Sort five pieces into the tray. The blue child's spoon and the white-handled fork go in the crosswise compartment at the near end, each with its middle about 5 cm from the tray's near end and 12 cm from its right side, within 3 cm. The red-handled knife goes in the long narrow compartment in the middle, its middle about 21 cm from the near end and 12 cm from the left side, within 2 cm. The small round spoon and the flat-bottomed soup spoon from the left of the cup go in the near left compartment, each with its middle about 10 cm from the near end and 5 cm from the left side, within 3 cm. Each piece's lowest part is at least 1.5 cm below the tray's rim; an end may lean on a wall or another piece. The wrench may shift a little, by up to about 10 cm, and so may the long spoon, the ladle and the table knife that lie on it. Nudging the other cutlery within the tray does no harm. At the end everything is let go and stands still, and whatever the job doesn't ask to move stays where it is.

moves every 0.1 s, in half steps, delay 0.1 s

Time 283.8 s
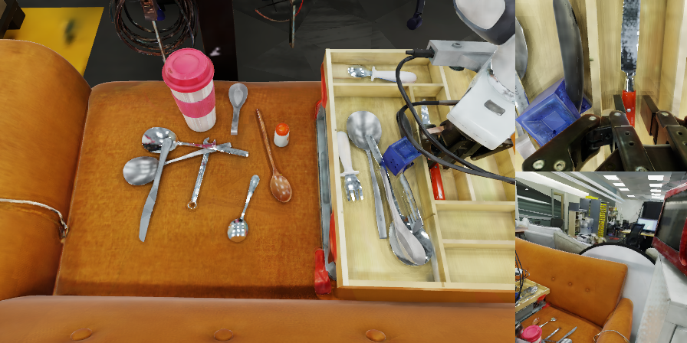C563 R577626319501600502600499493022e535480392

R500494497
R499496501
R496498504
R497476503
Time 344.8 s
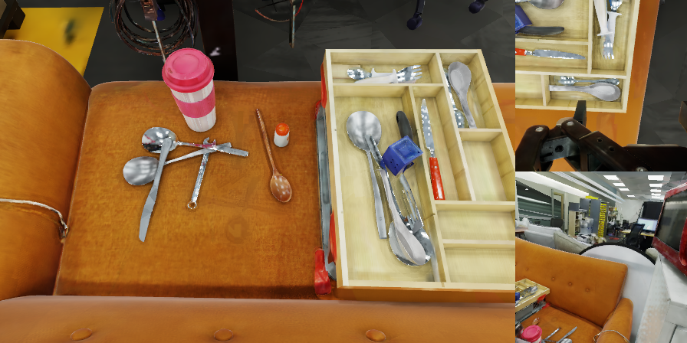C563 R576569367507600507497493600087e504419401

R503504497
R503504497
R503504497
R503504497
R503504497
R503504497
R503504497
R503504497
R503504497
R503504497
R503502497
R504502496
R504500496
R504500496
hold
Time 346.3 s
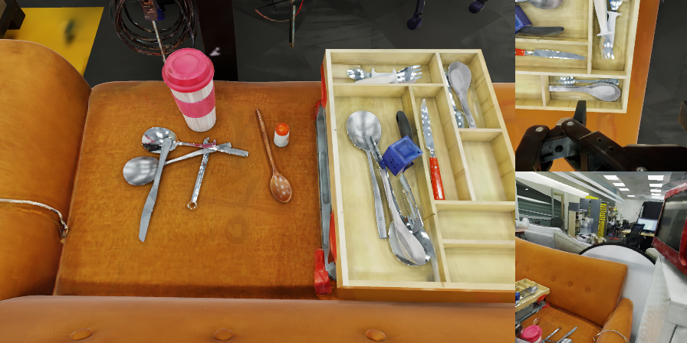C563 R576570367507599507497493600087e504419401

hold
hold
hold
hold
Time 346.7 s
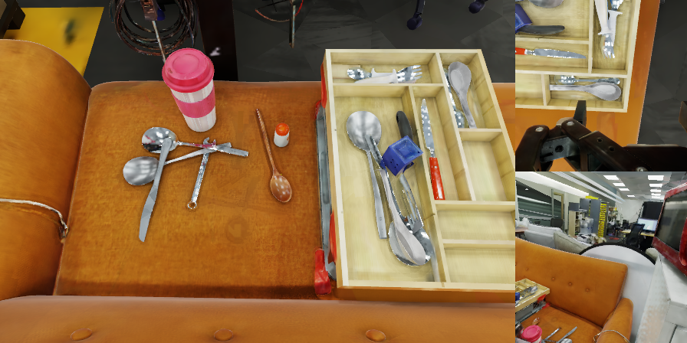C563 R576570366507599507497493600087e504419400

hold
hold
hold
hold
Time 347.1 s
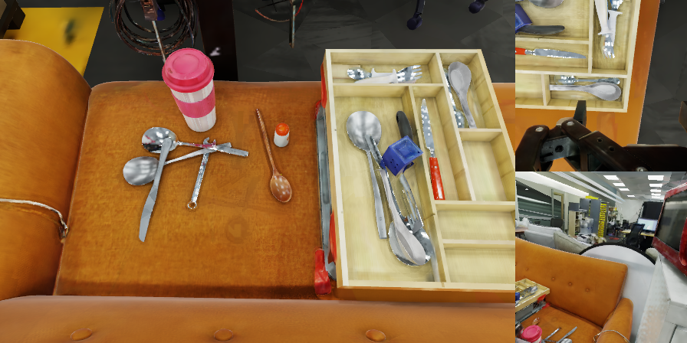C563 R576570366507599507497493600087e504419400

hold
hold
hold
hold
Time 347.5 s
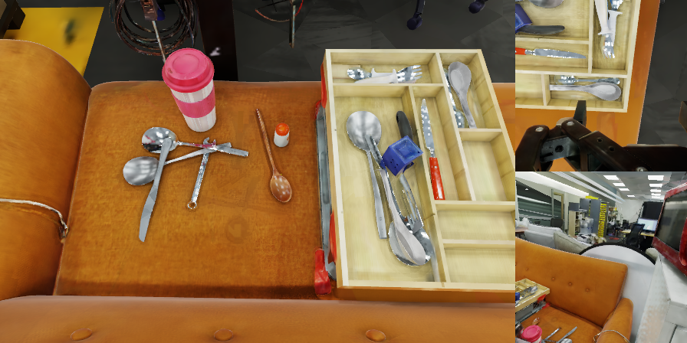C563 R576570366507599507497493600087e504419400

done
